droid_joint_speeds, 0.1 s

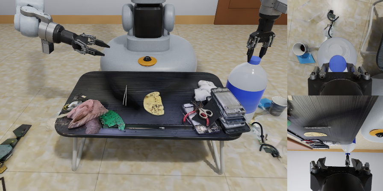R joints -39 25 -26 83 -131 -21 63, 390 -161 405, 8 95 -31, -100 9 0, 74. L joints 110 38 -20 -104 -145 27 -14, 317 458 338, -2 3 -100, 21 -98 -3, 49. Camera 1103 11 716, -80 -3 -59, -3 100 -1

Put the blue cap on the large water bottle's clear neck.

[0.00, 0.00, 0.00, 0.00, 0.00, 0.00, 0.00, 0.27, 0.03, 0.09, 0.04, -0.02, 1.52, 0.04, 0.73, 0.57]
